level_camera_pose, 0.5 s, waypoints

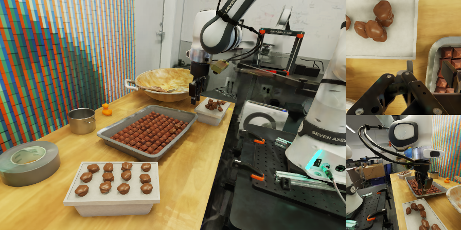R 127 302 799, 2 100 1, -44 2 -90, 42. Camera 414, 4 43 90, 100 -9 0
R532576450502600501456502410042

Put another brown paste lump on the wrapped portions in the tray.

R555577480500600500442500419041
